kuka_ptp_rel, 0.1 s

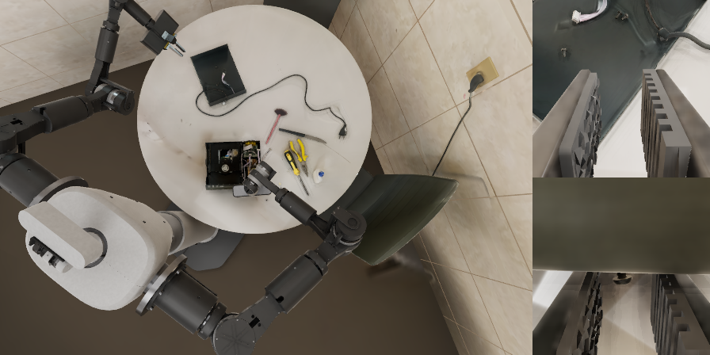R joints -17 75 -15 -96 71 73 46, 342 -194 14, -1 0 -100, 64 -77 0, 18. L joints -131 -89 78 -71 -41 111 80, 629 368 139, 5 -71 -71, -100 -7 -1, 15. Camera 298 -293 1338, 10 7 -99, 58 -81 0

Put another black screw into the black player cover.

R: PTP_REL {A1 -0.13, A2 0.01, A3 -0.05, A4 0.02, A5 -0.10, A6 -0.04, A7 0.04}
R: GRIP(17.7)
L: GRIP(14.8)
